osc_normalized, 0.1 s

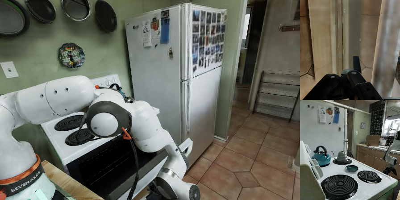R 379 -261 -239, 17 73 -66, 16 64 75, 44. Camera -77 -600 545, 78 51 -37, 52 -85 -8

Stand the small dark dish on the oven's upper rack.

[-0.018, -0.066, 0.053, -0.003, -0.004, 0.000, 0.00]
